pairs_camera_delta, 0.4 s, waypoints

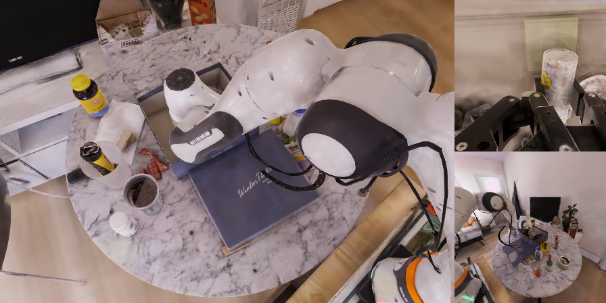R -111 -22 969, -1 41 91, -90 39 -19, 29. Camera 884, -1 -45 -89

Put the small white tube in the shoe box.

position x=+2 y=-1 z=-2 rotation rx=+0.0 ry=+0.1 rz=-0.2 grip=+16
